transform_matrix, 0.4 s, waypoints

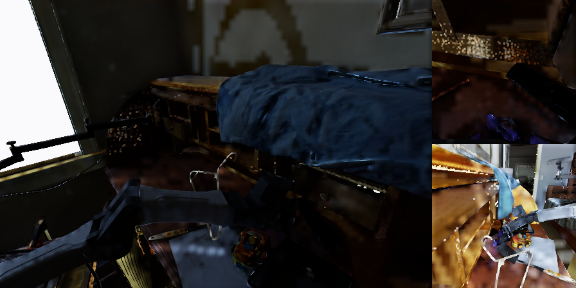R 698 39 34, 75 48 -45, 52 -85 -3, 68. Camera 368 -390 517, 29 87 -38, 94 -34 -7
matrix: 0.401 0.520 0.754 0.698 0.212 -0.854 0.476 0.039 0.891 -0.031 -0.453 0.034; gripper: 0.068

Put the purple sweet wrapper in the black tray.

matrix: 0.330 0.535 0.778 0.713 0.171 -0.844 0.508 0.049 0.928 -0.035 -0.370 0.003; gripper: 0.069
